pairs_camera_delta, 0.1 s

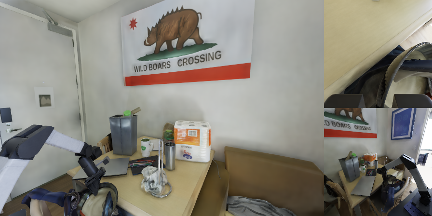R -355 453 685, 54 84 3, 33 -18 -93, 8. Camera 572, -1 -99 -12

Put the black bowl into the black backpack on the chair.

position x=-5 y=+11 z=-6 rotation rx=+1.2 ry=+1.8 rz=+1.1 grip=-8
